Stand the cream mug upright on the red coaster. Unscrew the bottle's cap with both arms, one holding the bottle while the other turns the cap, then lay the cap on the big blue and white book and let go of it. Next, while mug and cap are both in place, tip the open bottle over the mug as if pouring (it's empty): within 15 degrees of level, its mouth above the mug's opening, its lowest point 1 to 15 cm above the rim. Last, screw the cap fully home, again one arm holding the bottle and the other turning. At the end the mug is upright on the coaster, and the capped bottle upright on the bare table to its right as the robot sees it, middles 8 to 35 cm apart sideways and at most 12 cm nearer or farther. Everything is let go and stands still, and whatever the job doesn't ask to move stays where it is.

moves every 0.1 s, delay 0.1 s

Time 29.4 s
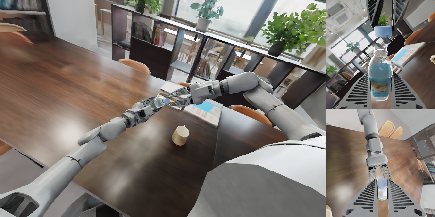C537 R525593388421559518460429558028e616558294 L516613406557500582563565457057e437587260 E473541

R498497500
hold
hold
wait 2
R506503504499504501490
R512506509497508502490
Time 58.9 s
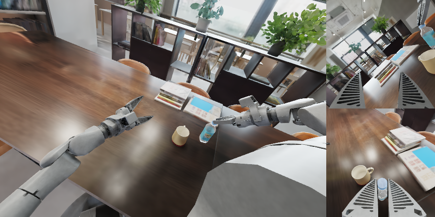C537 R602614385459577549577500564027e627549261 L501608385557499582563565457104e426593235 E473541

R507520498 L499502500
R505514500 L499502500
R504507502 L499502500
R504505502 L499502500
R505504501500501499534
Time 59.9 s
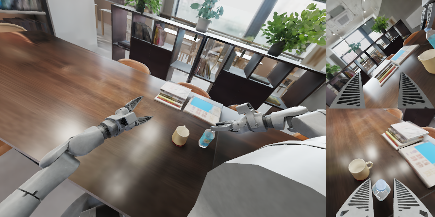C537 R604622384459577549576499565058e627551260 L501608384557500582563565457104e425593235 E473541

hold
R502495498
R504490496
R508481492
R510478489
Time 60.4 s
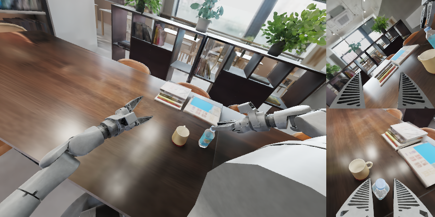C537 R605619383459577549576498565058e627550259 L501608384557500582563565457104e425593235 E473541

R508485491
R507489492
R506488492
R506489493
R505491494
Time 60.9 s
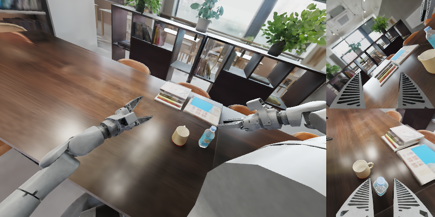C537 R608611380459577549576498565058e628547257 L501608384557500582563565457104e425593235 E473541

R505493496
R503496497
R503496497
R503495497
R503495498
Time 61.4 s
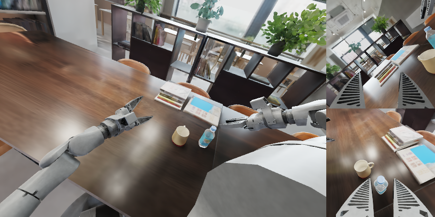C537 R609608378459577549576499565058e629546256 L501608384557500582563565457104e425593235 E473541

R503496498e503491498
R503495497e503490498
R502496498
R500497500
R499497501
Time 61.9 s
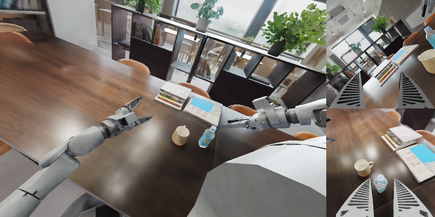C537 R611606377460578548576498565058e629543255 L501608384557500582563565457104e425593235 E473541

R499497501
R499497501
R499498501
hold
hold
hold
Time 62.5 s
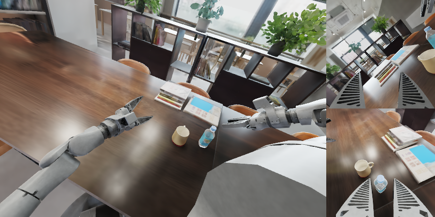C537 R611606377460578548576498565058e629543255 L501608384557500582563565457104e425593235 E473541

hold
hold
hold
hold
hold
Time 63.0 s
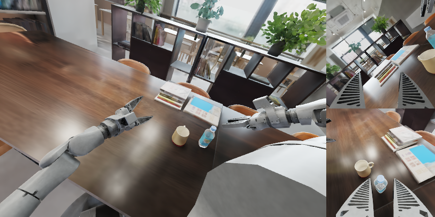C537 R611606377460578548576499565058e629543255 L501608384557500582563565457104e425593235 E473541

hold
hold
hold
hold
hold
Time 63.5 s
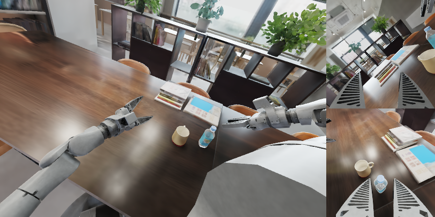C537 R611606377460578548576499565058e629543255 L501608384557500582563565457104e425593235 E473541

done
